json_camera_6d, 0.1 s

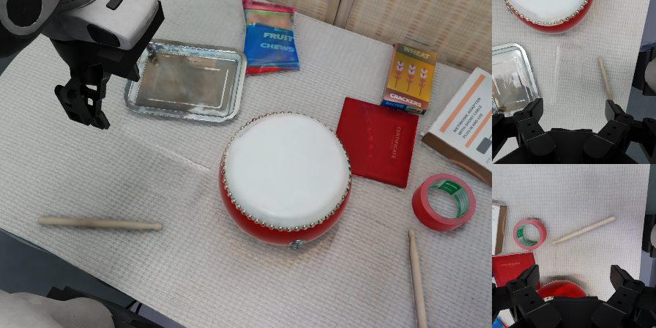R 308 85 477, 0 39 92, -43 83 -35, 85. L -179 -91 579, 0 45 89, -37 83 -42, 78. Camera 783, 0 -41 -91
{"right": {"position": [0.308, 0.085, 0.477], "rotation": [0.903, 0.396, -0.167, -0.430, 0.833, -0.348], "gripper": 0.085}, "left": {"position": [-0.179, -0.091, 0.579], "rotation": [0.931, 0.324, -0.170, -0.366, 0.830, -0.421], "gripper": 0.078}}

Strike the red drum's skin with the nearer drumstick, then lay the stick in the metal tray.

{"right": {"position": [0.308, 0.085, 0.477], "rotation": [0.903, 0.396, -0.167, -0.430, 0.833, -0.348], "gripper": 0.085}, "left": {"position": [-0.237, -0.075, 0.637], "rotation": [0.936, 0.231, -0.267, -0.340, 0.791, -0.509], "gripper": 0.075}}
